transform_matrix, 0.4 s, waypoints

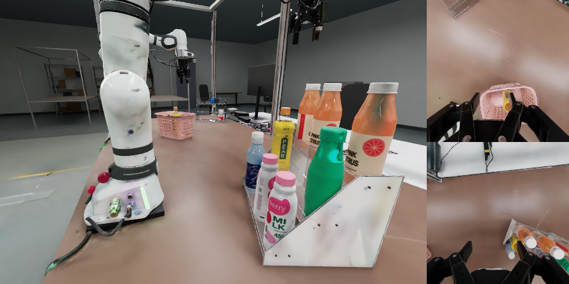R 602 -539 522, 9 6 -99, -5 -100 -6, 87. L 390 382 395, 6 4 -100, 43 -90 -1, 62. Camera 19 -1100 377, 37 88 -29, 92 -38 0
right matrix: 0.995 -0.049 0.086 0.602 -0.055 -0.997 0.058 -0.539 0.082 -0.063 -0.995 0.522; gripper: 0.087
left matrix: 0.900 0.431 0.057 0.390 0.430 -0.902 0.037 0.382 0.067 -0.009 -0.998 0.395; gripper: 0.062

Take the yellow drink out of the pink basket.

left matrix: 0.843 0.531 0.083 0.295 0.529 -0.847 0.048 0.282 0.096 0.003 -0.995 0.313
